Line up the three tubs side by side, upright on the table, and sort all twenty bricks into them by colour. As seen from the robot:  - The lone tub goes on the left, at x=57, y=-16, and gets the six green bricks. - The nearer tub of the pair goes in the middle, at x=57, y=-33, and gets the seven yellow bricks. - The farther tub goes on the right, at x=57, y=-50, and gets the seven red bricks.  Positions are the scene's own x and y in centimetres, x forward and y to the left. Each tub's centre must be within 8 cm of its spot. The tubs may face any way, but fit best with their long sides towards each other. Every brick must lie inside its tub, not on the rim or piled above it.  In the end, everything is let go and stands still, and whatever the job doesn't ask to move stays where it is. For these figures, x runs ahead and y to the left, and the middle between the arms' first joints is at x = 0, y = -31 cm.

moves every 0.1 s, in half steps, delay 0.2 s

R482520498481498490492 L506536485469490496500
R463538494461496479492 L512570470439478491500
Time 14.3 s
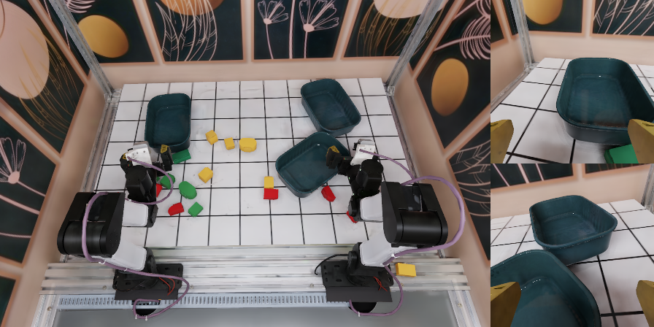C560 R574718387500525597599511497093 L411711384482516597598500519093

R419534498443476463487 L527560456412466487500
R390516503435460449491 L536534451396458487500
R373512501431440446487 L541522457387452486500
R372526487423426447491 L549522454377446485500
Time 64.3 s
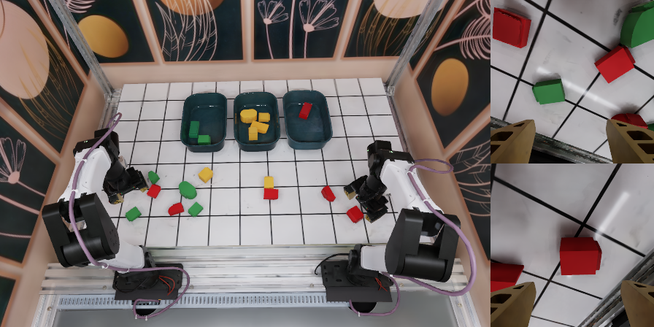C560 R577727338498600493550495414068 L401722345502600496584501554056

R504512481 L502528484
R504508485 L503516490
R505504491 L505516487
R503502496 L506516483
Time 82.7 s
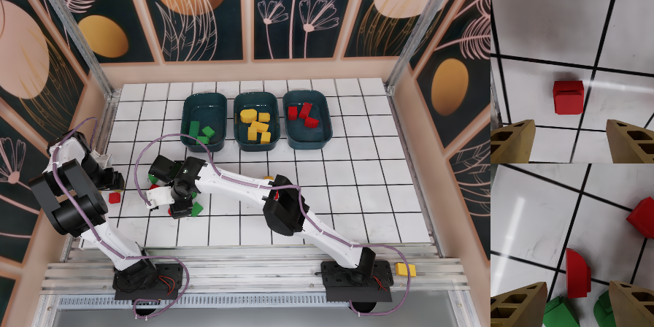C560 R433730342460592500469487594049 L379730354504600493599497516056

R502494502
R502494502
R502494502
R502494502
R502494502
R502496502
R487514512503510506500 L495514509506498503500
R472532522507520511500 L486530518513498506500
R472546520507518511500 L486542516515496508500
R476546515507512511500 L486546516515496510500
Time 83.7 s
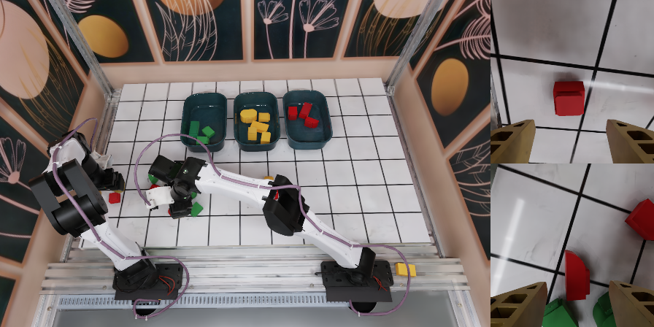C560 R433732342459591500471487595049 L379732354504600494599497516056

R483534510507506507500 L490538513513498508500
R489526505506504503500 L492528515513498506500
R493512505506504501460 L492518515511498507500
R498512502504504500460 L493514511509498505500
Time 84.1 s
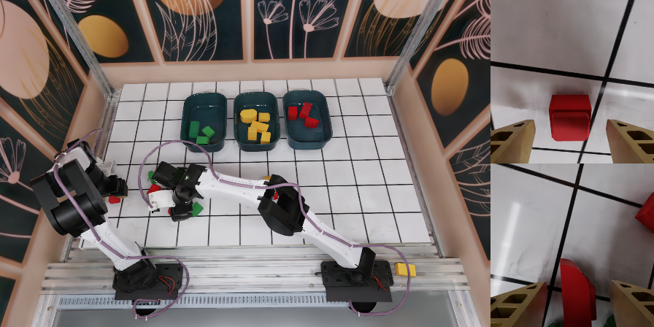C560 R432738343458591501474486596049 L379739353502600497599498517056

R506506499503504496471 L497506506504500503460
R513500494501504494479 L498500504502500502460
R521470493501504494479 L502488498500500500461
R531442492501504492479 L505480493498500498470
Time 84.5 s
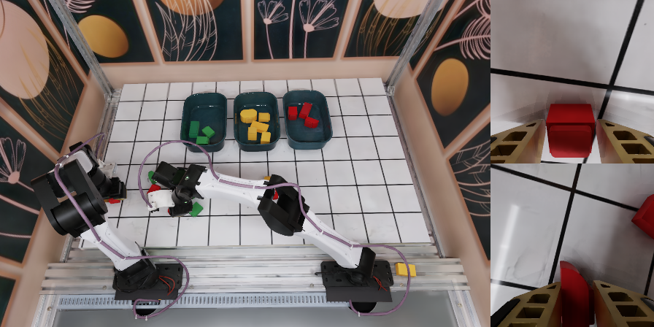C560 R431738343456590502474486596022 L379742353501600499599499517035

R532416494502504496490 L507448491496500497471
R524390499504504502490 L509418489496500497471
R510396503507502505490 L500394500500500500490
R505414505507502507490 L492384515509500507490
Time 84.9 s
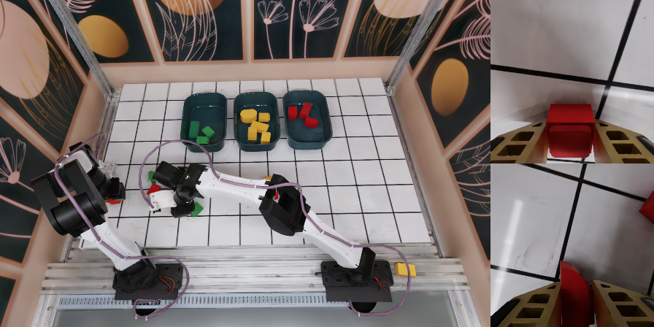C560 R434736342460592500474488596022 L380741352502600497599498517031

R507442505506504503490 L493408511509500507490
R510460503 L500440502506500503490
R511464505 L505462495
R509462505 L504468498
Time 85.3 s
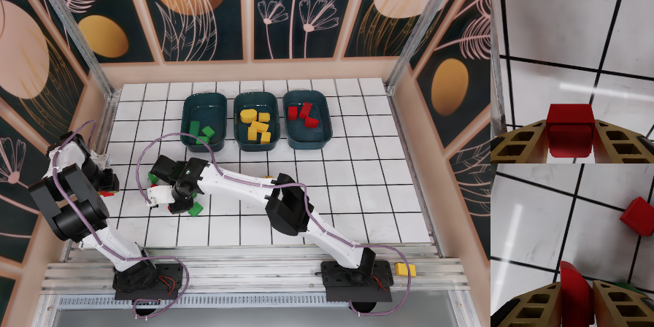C560 R434729342458591501474487596022 L378729354501600499599499517031

R505462505504502503490 L500468502
R501468506504502503490 L500468502504500503490
R499480506 L498470504506500503490
R498496504 L497476506506500503490
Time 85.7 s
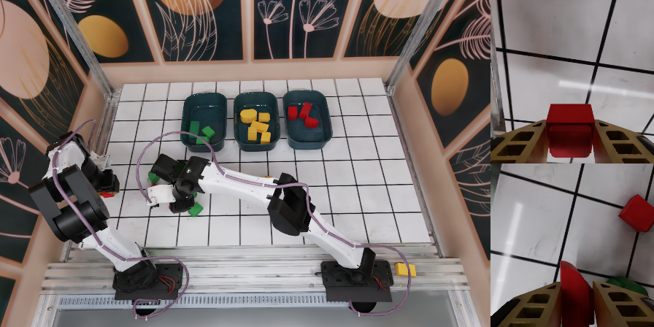C560 R435726342458591502475486596022 L379729353502600497599499517031

R500506502 L498488504
R502508500
R500506500
R500506500
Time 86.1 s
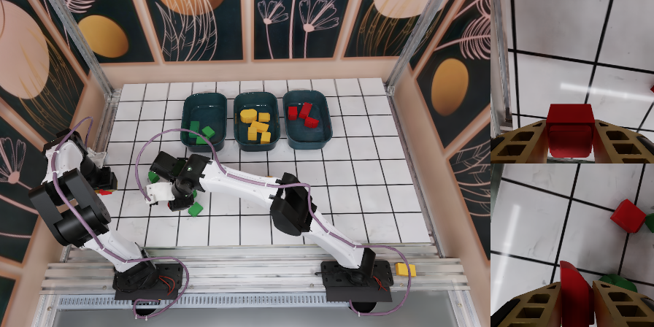C560 R435723342457590504475485596022 L379725354500600500599500517031

R500506500
R500506500
R500506500
R500506500
R500506500
R519502520502498502490
R535496542504496502490
R583490572507498495490 L529506503500494500490
R613474597509496495490 L557510501500490500490
R642466606513496488490 L605510499500484500490
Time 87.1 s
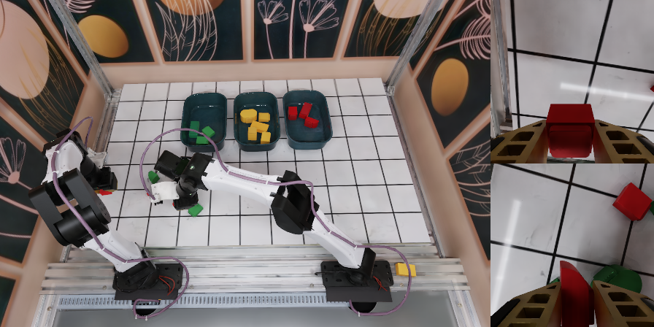C560 R440726345461592503476486596022 L379725353500600500599500517031

R652468604514496482490 L643510499502480500490
R653476596511494478490 L661506498502476500490
R654488590511494472490 L663508496504470500490
R652488590511494472490 L663512496502466500490
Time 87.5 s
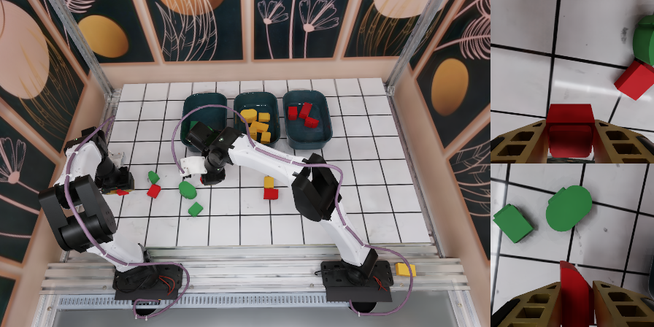C560 R461720365465593510481482597022 L396725353501600499598500518031

R650482592511494472490 L663514494502464498490
R652484590511494472490 L665514500500462498490
R650488590509492471490 L665514502500460498490
R646484593509492473490 L667514502498462500490
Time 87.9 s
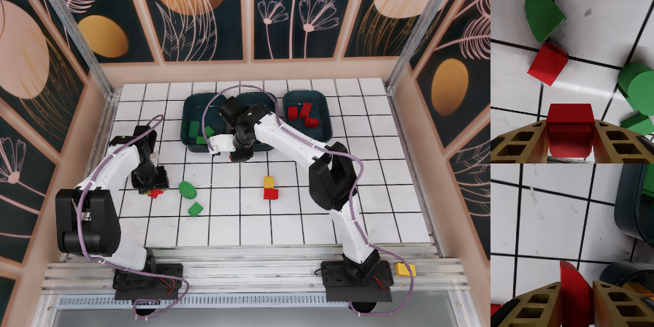C560 R485718383476596517483479596022 L423725353500600500597500524031

R642482593507492475490 L670514505498462500490
R642494593503492475490 L672516505502466498490
R642512591499492474490 L672520505502468498490
R629540599499492476490 L664538508503472496490
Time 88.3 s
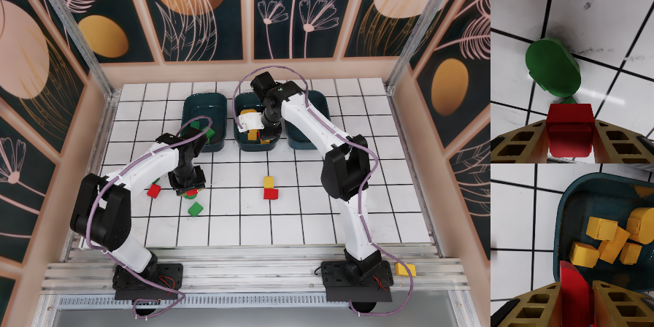C560 R508711401484595526485472595022 L451726353499600499595501532031

R618558605502492480490 L661554515505476493490
R586598594502492486490 L624574509503482494490
R559630584503492490490 L595584506502488496490
R523654556499492492490 L555578501500492498490
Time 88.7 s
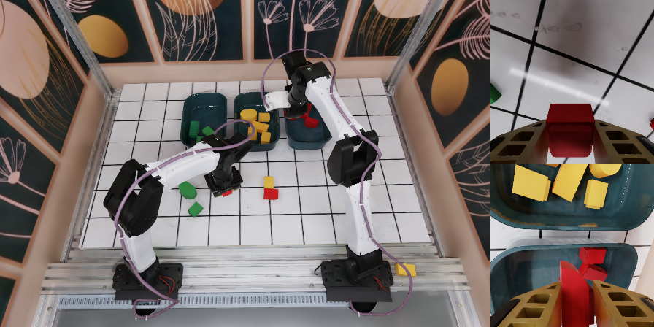C560 R530709420491594533486466593022 L477730354501600501592499538031

R501666538497492494490 L534568498498494500490
R490646519493492495490 L513552494498496502522
R490620513494492497490 L500546486495498505522
R491588507496492497514 L488484483495498505520
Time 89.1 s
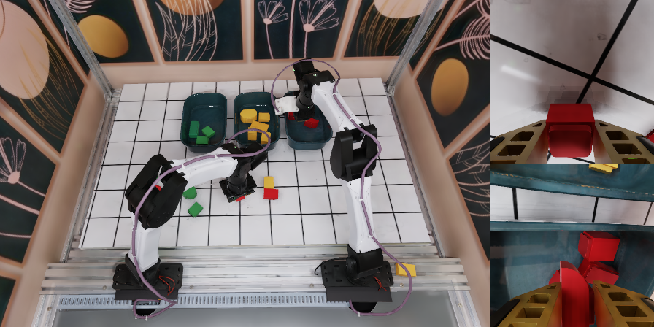C560 R537725427494595532486468594022 L485740354501600501591499541031

R492574497494494497513 L475426481495498505500
R491500473492494497511 L473384479495496505500
R490428453494494499500 L479348480498494502500
R491386441494504501500 L465364490498486500500
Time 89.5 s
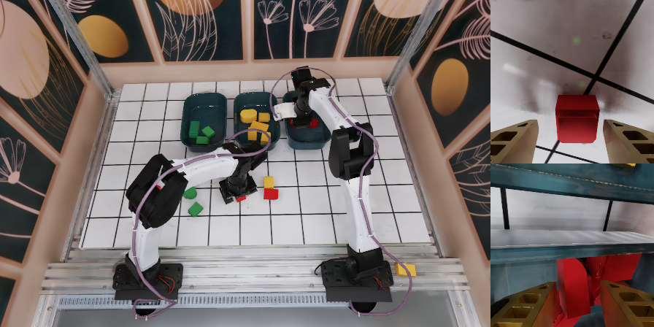C560 R537732428494595532486468594034 L484737353500600499591500541051

R490348435498512504500 L439400491492478503500
R471366415495538511500 L394448489485466508506
R456414388484562516500 L370472490481458508506
R445474364470588522508 L357492499485452508509
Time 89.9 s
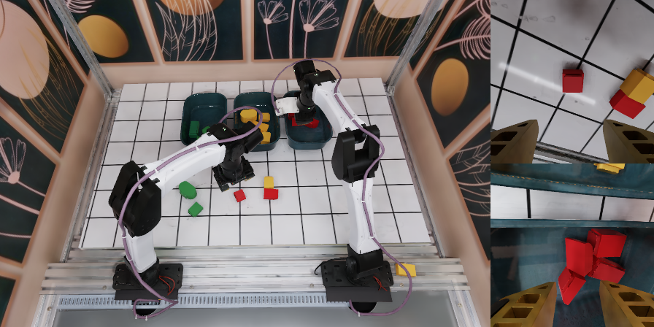C560 R537717423494595532490468594034 L481716355504600503588495547052

R444518354461608525508 L351512502485450510506
R448538357457624523512 L366534508487456510509
R452536367460634521508 L380548511489464509506
R453536377463638515512 L408560509495476507500
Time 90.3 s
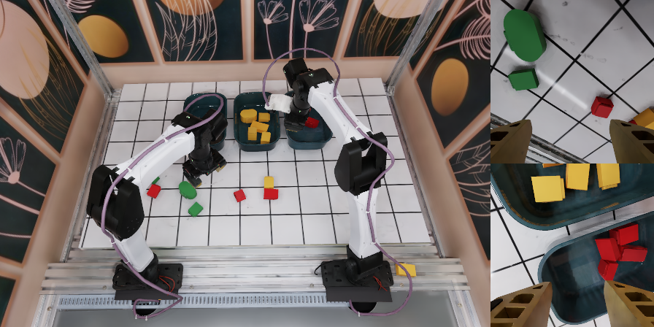C560 R528709405494597525530478593043 L459713359502600499573500568063

R453540381465638512508 L429564513500486504500
R452546385469636508500 L458564505502496504500
R450552385470634504500 L476560501500502504500
R445552380476614501500 L490544499502504504500
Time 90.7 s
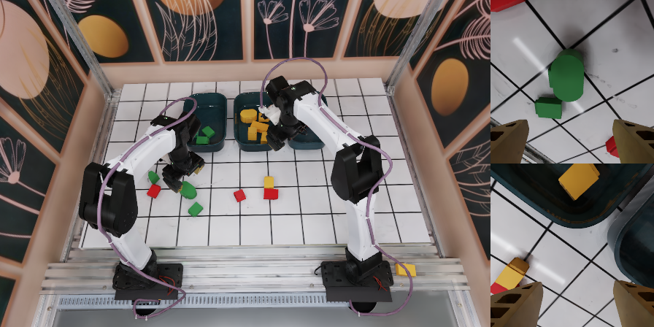C560 R520716387499600510586496551056 L442723359500600492560507580067

R439552377480596500500 L492530501502504504500
R454552401486560500500 L492522501
R468552433492532501500 L492516499
R484538466496514502500 L492516497499502506500
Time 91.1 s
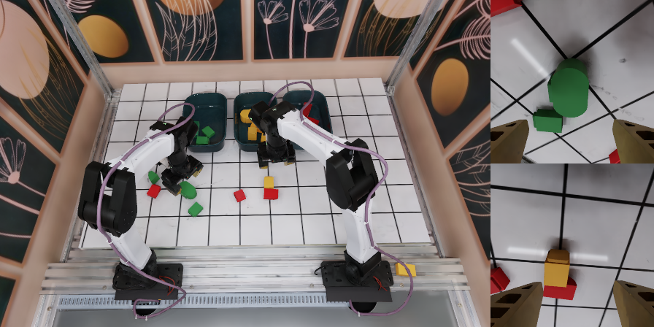C560 R512724369505600498600495507056 L442726360500600493561505579067

R490522483498506504500 L491516495497502506500
R489506491 L491514495497502506500
R491502491 L492512497
R494502487 L494510497
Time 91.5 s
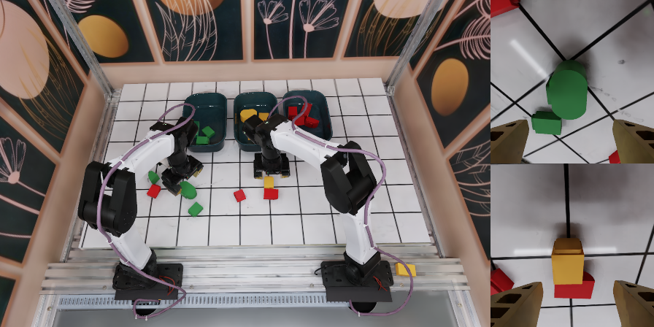C560 R511729366506600497600494501056 L442727360500600494561505579067

R496504484 L498508498
R498502486 L498506498
R497502490 L500504498
R497500494
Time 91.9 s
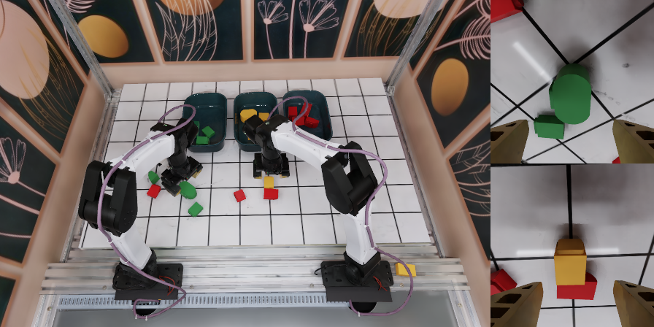C560 R511729366504600497600496500056 L441728359498600493562507579067

R498500496
hold
hold
hold
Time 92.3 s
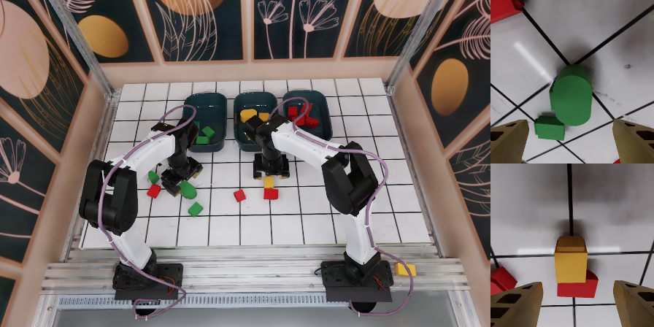C560 R511729365504600496600496500056 L441728359498600493562507578068

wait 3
R491516509504504503500 L501516510506498497500
R480530519511506509500 L502530520511496495500
R480546517511506511500 L502546518513496494500
R482552516511504509500 L500550518515496494500
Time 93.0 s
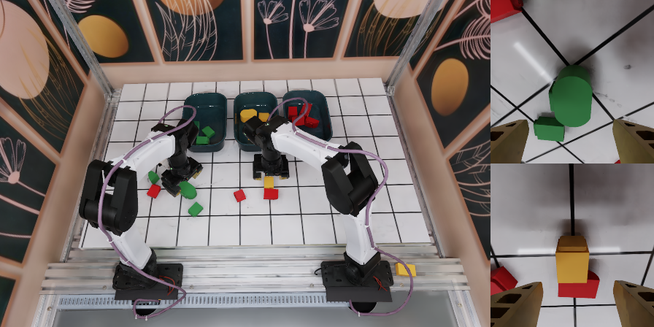C560 R510730365503600497600497500056 L441729359498600493562507579068

R488542514509504509500 L500540516513496494500
R489532511509502507500 L500530516513496494500
R493524509507502505500 L500518516512496497500
R495518507 L499514512508496497500
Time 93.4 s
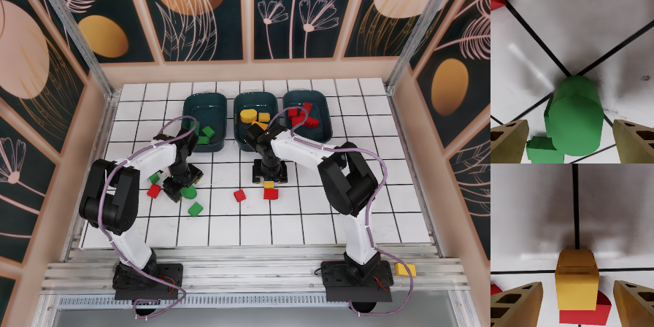C560 R510737365501600500600499498056 L441737358499600496561504579068

R497510504502500502460 L499506508506496497460
R498504502500500500460 L497500504502496498460
R502492498498500498463 L496490497498496500460
R507482493496500497472 L493480491496498500460
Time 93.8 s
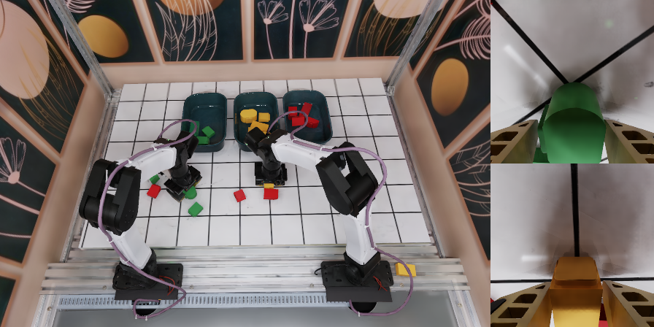C560 R510740365500600501600500498030 L441740358500600498561502579042

R509452491496500497472 L494448497494498501460
R509422489495500495472 L494418503492498501460
R500402500500500498490 L505396542500498500490
R495400507502500502490 L515392573508498497490
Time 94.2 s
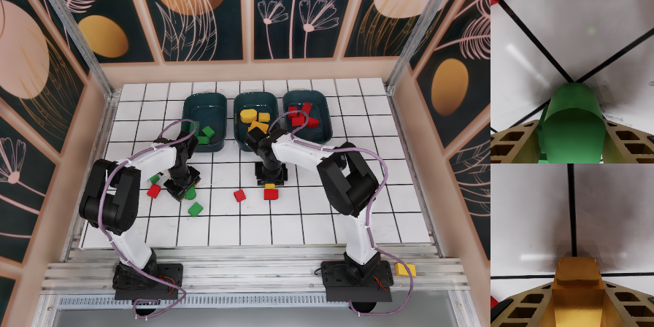C560 R510738364500600500600500498029 L440738358499600496561504579042

R502434500 L510426551
R509468493496500497490 L498466516
R511490489493500493490 L490490485490498501490
R509496493493500495490 L490492487492498501490
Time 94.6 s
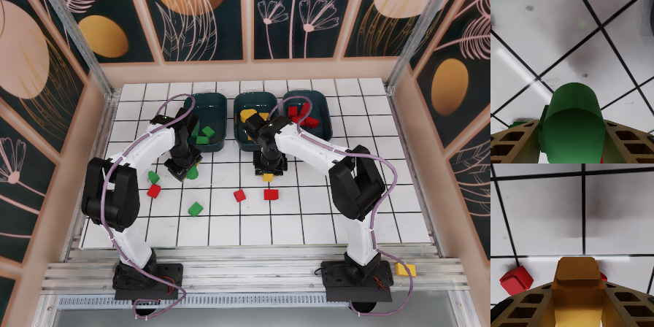C560 R508725366497600504600503498029 L443724369501600503561497579042

R505494495496500497490 L493490493
R504494498 L496490497
R504496500 L498490498
L500490502
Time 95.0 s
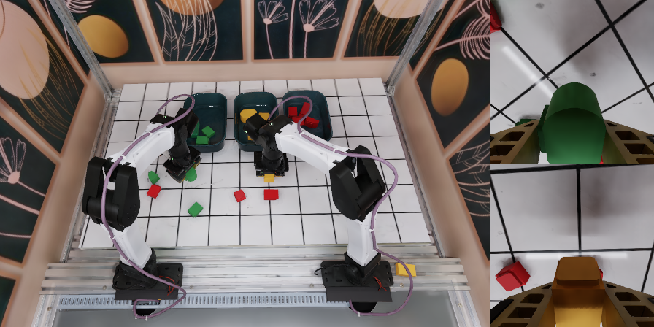C560 R509724365498600502600502498029 L442724367500600499560501580042

L502492504
L503494506
R500504502 L502496504
R500504502 L502498502
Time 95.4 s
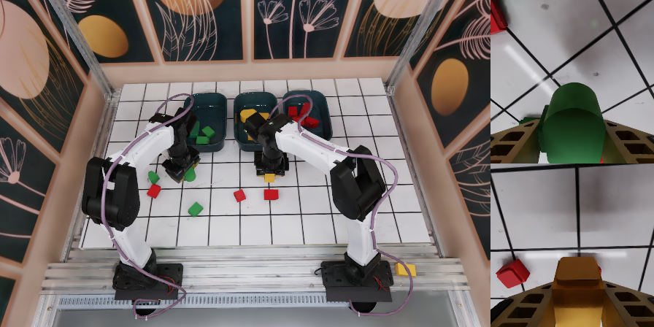C560 R509723365499600502600501498029 L442724367500600499560501580042

R500504502
R500506502
R500506500
R512498513495496495490 L502478504496504500490
R521490526491492489490 L501458506492506501490
R516482579503466496490 L511442561506526499490
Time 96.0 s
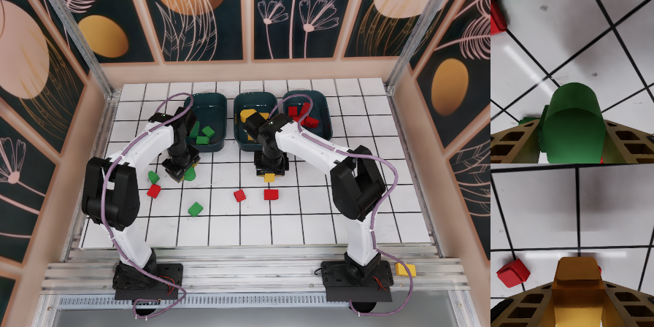C560 R509723365499600502600501498029 L442723367500600499560501580042

R517484623516444500490 L521446604516544498490
R515490653532416500490 L530466649534572500490
R506496668544396501490 L535484675547594502490
R500504665552382496490 L534498677554608512490
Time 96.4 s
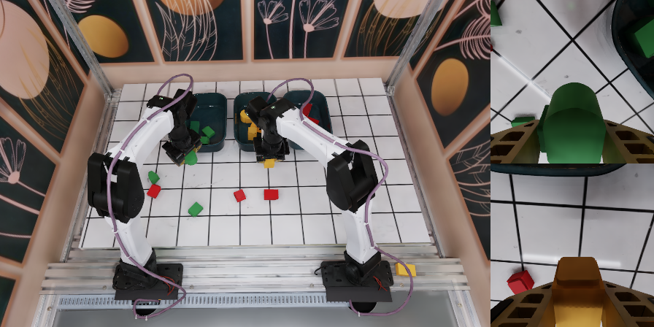C560 R509718378496600506599503513029 L445713380502600507570494571042

R494506668560378493490 L535500685562614517490
R494506668563378488490 L537502687565612522490
R495504672565382484490 L537502691568610528490
R494516668560398483490 L538520681562592527490
